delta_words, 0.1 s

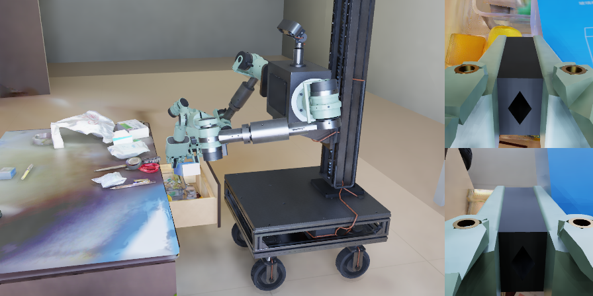R -117 776 1913, 22 68 -69, -96 2 -29, 0. L -218 768 1886, -18 80 57, 96 2 28, 0. Base. Head 0 52. Camera 1241, 0 34 94, 100 0 0

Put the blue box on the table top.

R left 1 up 44 near 19 L left 1 up 45 near 18 B500500500
